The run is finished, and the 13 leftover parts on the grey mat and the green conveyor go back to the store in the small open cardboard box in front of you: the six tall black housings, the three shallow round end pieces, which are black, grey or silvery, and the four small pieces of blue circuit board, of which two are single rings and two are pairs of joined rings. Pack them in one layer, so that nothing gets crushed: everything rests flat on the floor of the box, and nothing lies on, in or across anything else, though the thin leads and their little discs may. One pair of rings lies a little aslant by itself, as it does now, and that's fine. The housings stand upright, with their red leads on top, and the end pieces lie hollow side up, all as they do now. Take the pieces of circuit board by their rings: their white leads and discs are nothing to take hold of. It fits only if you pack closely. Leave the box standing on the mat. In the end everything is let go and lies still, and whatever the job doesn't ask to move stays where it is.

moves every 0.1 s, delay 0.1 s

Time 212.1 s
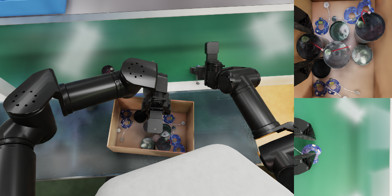C568 R563717379497580560600500505029e590636265 L509700314500600500400500508059e438607280

hold
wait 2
R501501499500501500495 L500500500500500500514
R501501499500501500495 L500500500500500500506
R500501499500500500490
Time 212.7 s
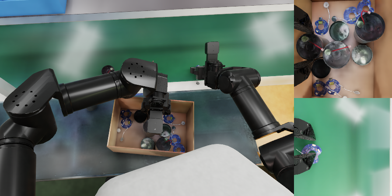C568 R563716378497580560600500505027e590636265 L509700314500600500400500508063e438607280

R500501499500500500490
R499501499500500500490
R498501499500500500490
R497501499500500500492
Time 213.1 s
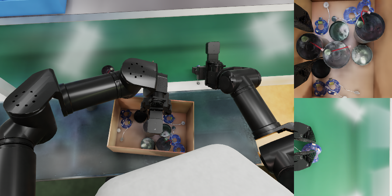C568 R564716379498580561600500504017e590636265 L509700314500600500400500508065e438607280

R496501499500500500492
R496501499500499501495
R496501499500499501495
R496495499500499500505 L500494500
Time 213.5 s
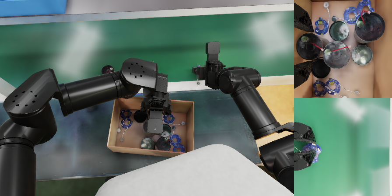C568 R564716379498580561600500504017e590637265 L509700314500600500400500508065e438607280

R496489499 L501488500
R497484501 L502483500
R499480504 L501483501
R498477505502497501500 L501484501
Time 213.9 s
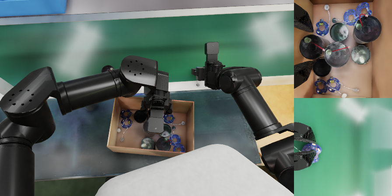C568 R563715376497581559600499506017e592636264 L509695313500600500400500509065e437605280

R497478504502493501500 L503485501
R496478503502492500500 L504485500
R494478503503492500500 L504484499
R492478502503491501500 L505484499
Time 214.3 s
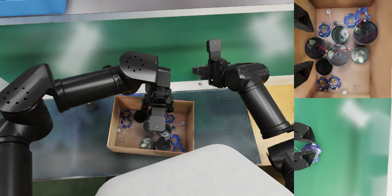C568 R561709374491581558599500515017e596635264 L510690313500600500400500508065e437603280

R494480501502492500500 L505484500e500500500
R492480501502492500500 L503484501e499501500
R489480500502492500500 L504485499
R491481499502492500500 L502485499
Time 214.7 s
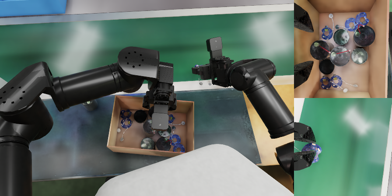C568 R559705372484581556596500526017e600632264 L512684313500600500400500508065e437602281

R491482499503492501500 L501484500
R491483499503492500500 L501484501500497500500
R490484498502492500500 L500484501499495500500
R489484497502492500500 L500484500499495500500
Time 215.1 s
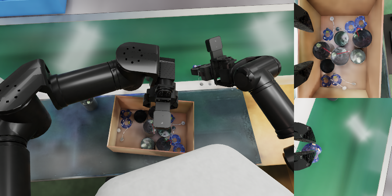C568 R555701368478581554593501537017e604630263 L512678313499600499400499506065e436601281

R490482499503492500500 L500484501499495499500
R490484498502492500500 L499485502498490499500
R490485497502492500500 L497485504498485500500
R489484497503492500500e504498499 L494489506497484500500e493489500
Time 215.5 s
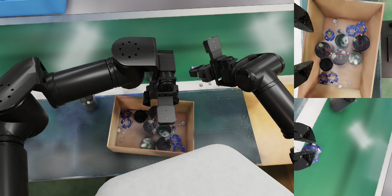C568 R552698365472581551588501548017e607628263 L512672313500600497400500494065e434599281

R489485497503492501500e504498499 L492492508497485499500e492489500
R488485497502493501500 L487496511498485500500
R490486497502493500500 L488498510497485499500
R492488501502495500500 L493498505498491499500
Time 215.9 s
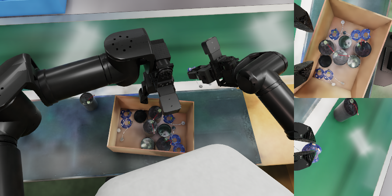C568 R548695361466581548582501557017e609627262 L509670316502600493404500472065e432597281

R493488501502496500500 L493499506498491499500
R490487498502494501500 L491500508497488499500e493494499
R488485496503492501500 L488500510497485499500e491493498
R489485497503493500500 L486499512498485499500
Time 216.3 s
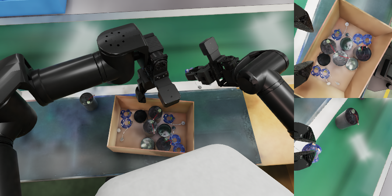C568 R545693358462581545578502563017e610625263 L506669319505599489410500457065e430596280

R488485496502493500500 L487500511498486498500
R488485496502492501500 L489500511498486498500
R489485497503493501500 L489501510498486498500
R489486497503493500500 L489501510498486498500
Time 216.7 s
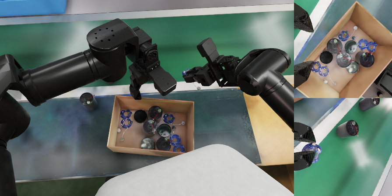C568 R541690354458581541571502570017e612623263 L501669323509599488420500440065e426596279

R491488500502495500500 L493501506498491499500
R492488500502495500500 L494501507499492498500
R491487498502494501500 L492501509498489498500
R488486496502493501500 L488501510498486498500
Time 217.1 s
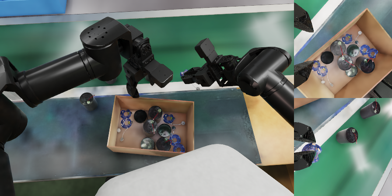C568 R539688352455581537565502576017e613621263 L498669326513598487429500429065e424596278

R488485496503493500500 L488501511498486498500
R492488500503496500500 L493501506499492498500
R492488499502496501500 L494501506500493498500
R490487497502494501500 L491502508499489498500
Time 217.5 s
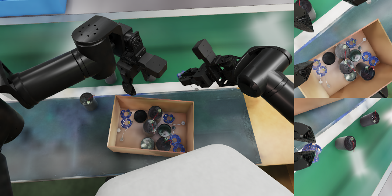C568 R535685349452581534560501580017e614620264 L494670329517598487441500419065e422597277

R488486496502493500500 L489502510498487498500
R488486495502493500500 L489502510499488497500
R488486495502493501500 L488502511499488497500
R488486496502493501500 L488502510499488497500
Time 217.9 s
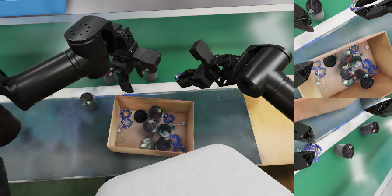C568 R532683345449581529552502585017e615618265 L491671333523597489455500411065e420598276

R488486496503493501500 L489502511499487498500
R487486495503493501500 L488503511499488498500
R488487494502493500500 L489503510499488497500
R487486495502493500500 L488503510499488497500
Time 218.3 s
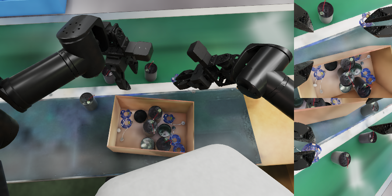C568 R528680341446581525544502590017e615616265 L487672337527596492471500404065e418600275

R487486495502494501500e498500502 L488503511500488498500
R487488494502494501500e498501501 L488503511500488498500
R486488493502493501500 L489503510500489497500
R486488493502493501500 L488503510500489497500
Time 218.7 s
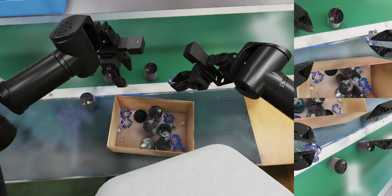C568 R525678337445581520537502593017e615616266 L482673341532595496487500401065e417601273

R486488494502493501500 L488503510499489498500
R487488494502493501500 L488503511500489498500
R486488493503493501500 L488502511500489498500
R486489493503494501500 L488503510500489497500
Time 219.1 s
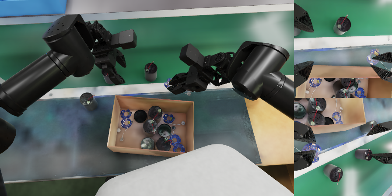C568 R521676333443581515528502596017e615615267 L478674345535594501502500400065e415603272

R486490492502494501500 L488503511500489497500
R486491493502493501500 L487503510500490498500
R485490493502493501500 L488503510500490498500
R486491493502493500500 L488503510500489498500
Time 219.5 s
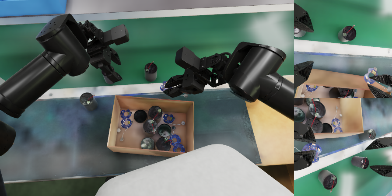C568 R517674329441580511521502598017e614614268 L474675349538592506516500401065e415604271

R485491492502493501500 L487503510501489498500
R485492492502494501500 L488503510501490498500
R486493492502494501500 L488503510500491498500
R485492492502493501500 L488503510500491498500
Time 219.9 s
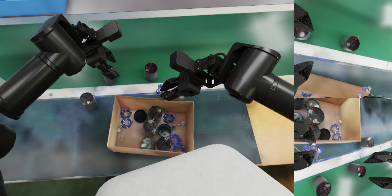C568 R513673325441580506513502599017e613613270 L469676354539591512530500405065e414606270

R486493492502494501500 L489503510501490498500e501510496
R485493491502494501500 L490504510501490498500e502511496
R486494491502493501500 L491504509501491497500
R485494491502493501500 L490503510501491498500
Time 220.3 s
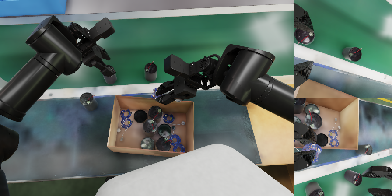C568 R508673320440580502505502600017e611614271 L465677358539590519542501409065e414609269

R486495492502494501500e493504503 L489504510500491498500
R485494491501494501500e493504503 L490504510501491498500
R485495490501494501500 L490505509501491498500
R486494491502494501500 L490505509501491498500
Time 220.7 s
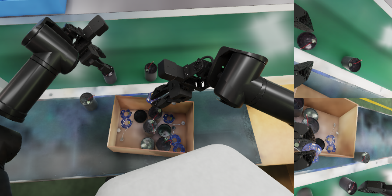C568 R504673316441580497498502600017e609615272 L461679362539589525553501415065e415611268

R486494491502494501500 L491507508501491498500
R486494491502494501500 L492509507500491498500
R486495491502494501500 L496506503500495499500
R486495491502494501500 L499502501
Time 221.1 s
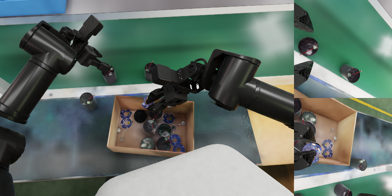C568 R500673312441580493491502600017e607615273 L457682365537588531563500422065e416613268

R485495491501494501500
R485494491501493501500
R486494492502494501500
R487495492502494501500
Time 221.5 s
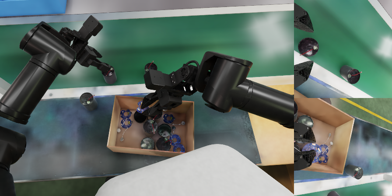C568 R496674307442580488483502599017e604615275 L457682365537588531563500423065e416614267

R486495491502494501500
R486495491502494501500
R487495491502494501500
R486495491501494502500
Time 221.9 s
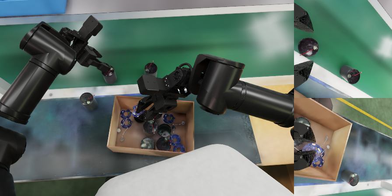C568 R492674303443580485476502597017e602615277 L457682365537587531563500423065e416614267

R486495491501495502500e491504502
R487496491502495501500
R486496490501494501500
R487496490501494501500
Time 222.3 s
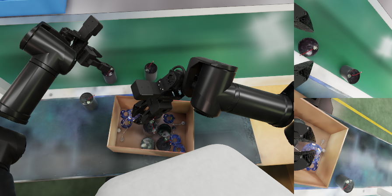C568 R487674299443580481470502595017e599617277 L457682365537587531563500423065e416614267

R488496493502495501500
R489495493502496501500
R490495494502496501500
R491495495501496501500
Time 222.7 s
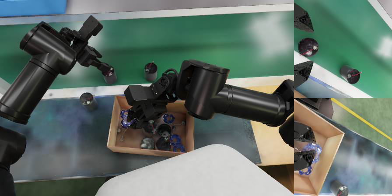C568 R484674295444580478465502594017e596617279 L457682365537587531563500423065e416614267

R491495495501496501500
R491496497502497501500
R492496497502497501500
R492495497501497501500
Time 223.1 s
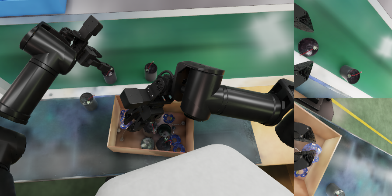C568 R482674293445580476461502592017e594617280 L457682365537587531563500423065e416614267

R493495497501497501500
R493495498502497501500
R494495498502498501500
R494495498502498502500
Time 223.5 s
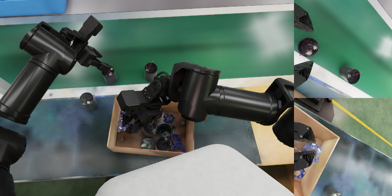C568 R480674291446580474459502591017e592617280 L457682365537587531563500423065e416614267

R494495499501498502500
R494496498
R494496498501498501500
R494496497502497501500
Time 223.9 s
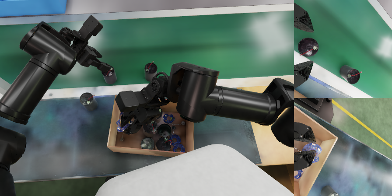C568 R479674290446580473458502591017e591617280 L457682365537587531563500423065e416614267

R495496497502497501500
R495495498
R494495498
R493495498501498501500
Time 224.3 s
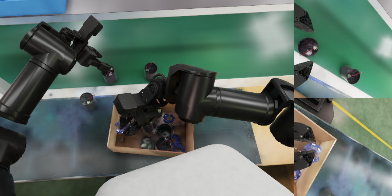C568 R478675289447580473456502590017e590617281 L457682365537587531563500423065e416614267

R494495499
R496495501
R497495501
R497495501
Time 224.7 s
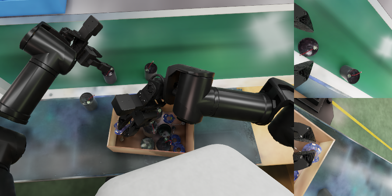C568 R477674288447580472455502589017e589617281 L457682365537587531563500423065e416614267

R498497501
R499498500
hold
hold
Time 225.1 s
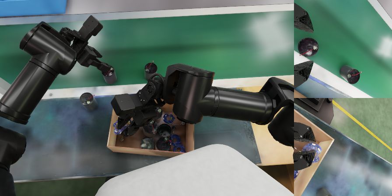C568 R476674288446580472455501589017e589617281 L457682365537587531563500423065e416614267

hold
hold
R499506500 L500506499500500500510
R499512500 L500511499500500500510
R500517499 L500515499499500500508
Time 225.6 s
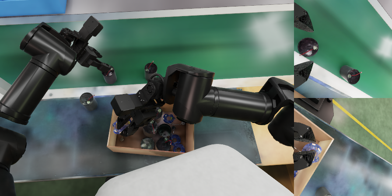C568 R476674289446580473454500589017e589617281 L457683365537587531563501422069e416614267

R500517498 L499516500
R500514499 L499513499
R500514499 L499512498
R500515499 L500510499
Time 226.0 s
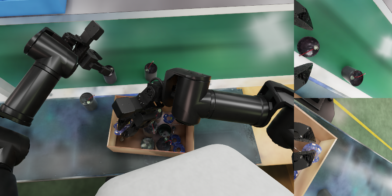C568 R476680289446580473454500589016e589619280 L457688365538587531563500423074e417616267

R501517498 L500510499
R501517498 L500510499
R501517498 L499510500
R500517498 L499510499
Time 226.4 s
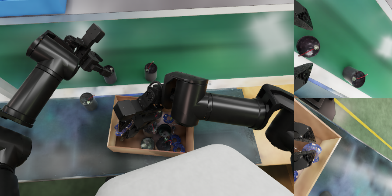C568 R476685289446580473454500589016e589621279 L457691365538587531563500423074e418617267

R500517498 L499510499
R500516498 L500510499
R500517498 L500510499
R500517499e497511493 L500511499
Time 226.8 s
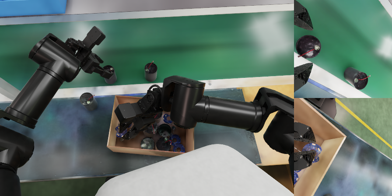C568 R476691289446580473454500589016e588623278 L457694365538587531563500423074e419618267

R500517498e497511493 L499511499
R499516497 L499511499
R499516499 L499511500
R500517499 L500512499
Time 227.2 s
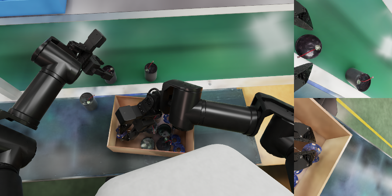C568 R475697289446580473454500589016e587627276 L457698365538587531563500423074e420620266

R500513498 L500509499
R500512498 L499506499
R498512498 L499504500
R499513498 L499504499
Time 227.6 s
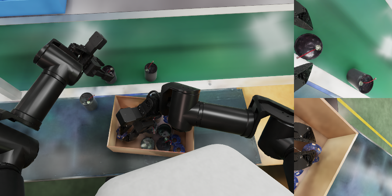C568 R475702289446580473455500589016e586628275 L457700365538587531563500423074e421620266

R499512498 L500504499
R499511499 L500503500
R499510499 L500503500
R499509498 L500503499
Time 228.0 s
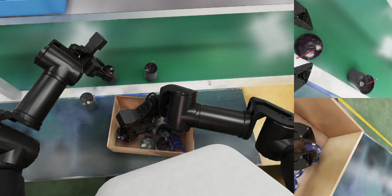C568 R474706289446580473455500589016e584629274 L457701365538587531563500423074e421621266

R499508498 L499502499
R499508498
R500507499
R501507498
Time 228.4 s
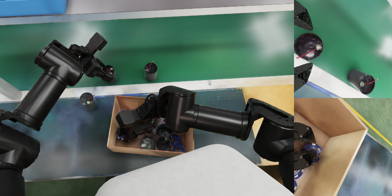C568 R474708289446580473455500589016e583630274 L457701365538587531563500423074e421621266

R500506498
R500506498
R500506498
R501506498
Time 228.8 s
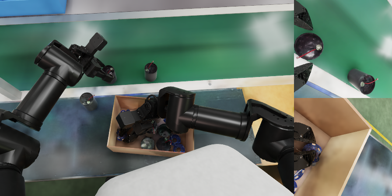C568 R474710289446580473455500589016e583631273 L457702365538588531563500423074e421621266

R500506498
R500506499
R500505498
R501505498
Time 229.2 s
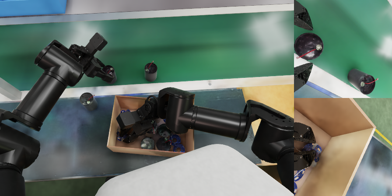C568 R474712289446580473455500589016e583631273 L457702365537588531563500423074e421621266

R500505498
R500506499
R500505498
R501504498
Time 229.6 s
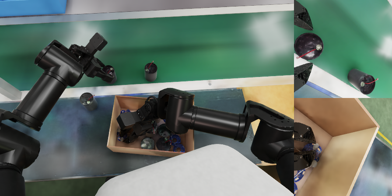C568 R474713289446580473455500589016e582632273 L457702365537588531563500423074e421621266

R500502498
R500502499
R500502499
R501502499
hold
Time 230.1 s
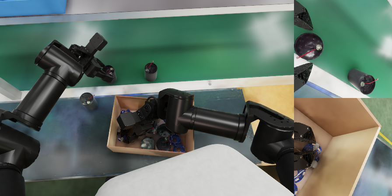C568 R474714289446580473455500589016e582632273 L457702365537588531563500423074e421621266

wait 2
R500501499500500500514 L500500500500500500494
R500500499500500500506 L500500500500500500494
L500500500500500500488
L500500500500500500488
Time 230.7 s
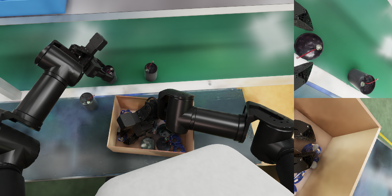C568 R474714288446580472455500589023e582632273 L457702365537588531563500423070e421621266

L500500500500500500488
L500500501500500500488
L500500500500500500488
L500501500500500500488
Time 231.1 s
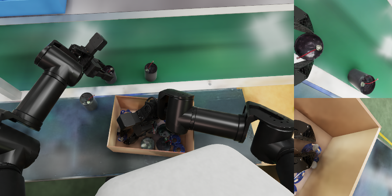C568 R474714288446580472455500589023e582632273 L457702365538587531563500422059e421621266

L501500500500500500494
L501500500500500500494
R501494500 L501494500500500500494
R501488500 L501488500500501500504
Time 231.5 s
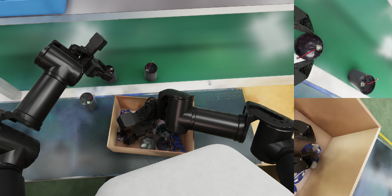C568 R474714288446580473455500589023e582632273 L457702365537588530563500423059e421621266

R500484501 L501483501
R499482503 L501482502
R500483502 L501482500501502499500
R501483502 L502482499501503499500
